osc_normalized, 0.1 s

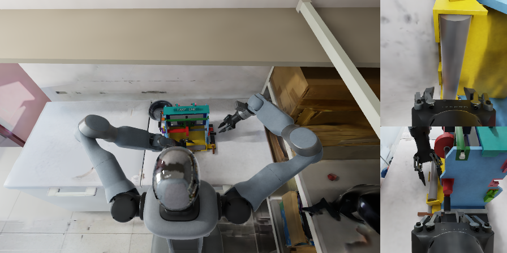R 494 -213 155, -3 57 -82, 100 5 0, 31. L 431 -54 35, 25 -69 -67, 95 5 31, 65. Camera -174 -43 1177, 56 1 -83, 1 -100 -1

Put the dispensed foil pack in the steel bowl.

[0.000, 0.000, 0.000, 0.000, 0.000, 0.000, 0.37, 0.007, -0.009, -0.003, 0.000, 0.000, 0.000, -0.25]
